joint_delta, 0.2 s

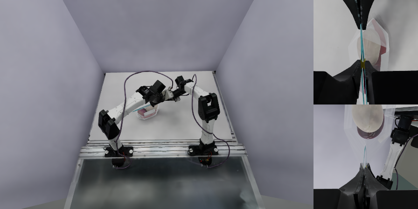R joints 19 118 93 -56 -58 83, 333 -19 170, -21 82 -53, -89 -39 -25, 2. L joints -47 101 97 -59 -7 25, 302 35 195, 39 -26 -88, -88 -37 -28, 7. Camera -152 13 951, 50 1 -87, -1 -100 -2

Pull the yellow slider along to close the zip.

R500500500500500500498 L500500500500500500493
